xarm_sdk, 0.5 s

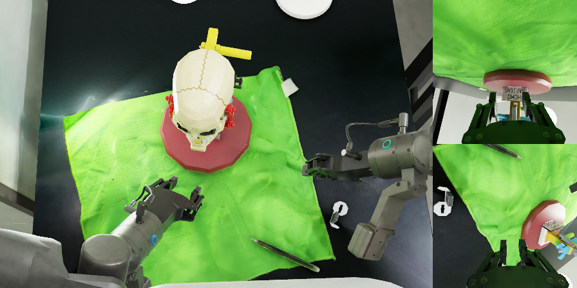R 304 -143 107, 13 50 -85, 9 85 52, 18. L 291 68 68, 57 -35 -74, 43 90 -10, 37. Camera 105 19 891, 30 -1 -95, -3 -100 0
right.set_servo_cartesian([304.0, -143.1, 107.4, 148.8, 3.8, 171.7])
right.set_gripper_position(214)
left.set_servo_cartesian([291.4, 68.5, 67.9, -172.6, 41.7, 159.6])
left.set_gripper_position(439)

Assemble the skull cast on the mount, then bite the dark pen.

right.set_servo_cartesian([291.3, -159.3, 92.2, 158.0, -6.2, 169.5])
right.set_gripper_position(221)
left.set_servo_cartesian([291.3, 68.4, 67.8, -172.6, 41.7, 159.7])
left.set_gripper_position(423)
